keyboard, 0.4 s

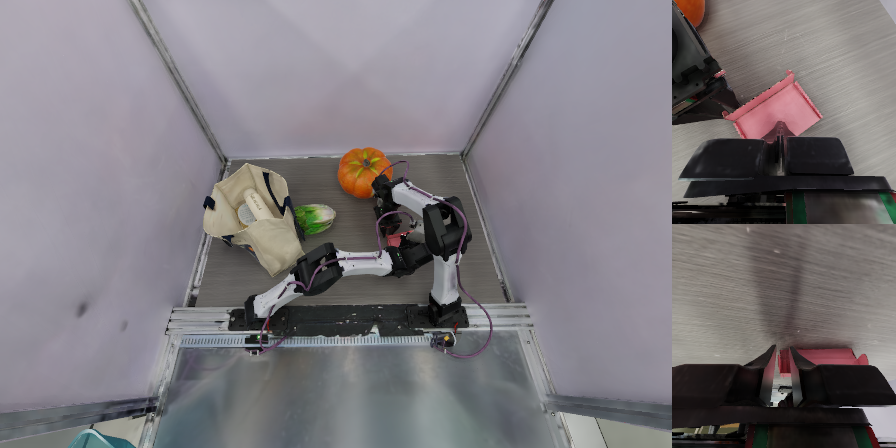R 177 926 489, 0 100 2, 98 -1 19, 22. L 249 907 422, 32 53 79, 93 0 -38, 0. Camera 951, -2 87 50, 100 3 0

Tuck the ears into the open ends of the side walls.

R> d4 L> w1
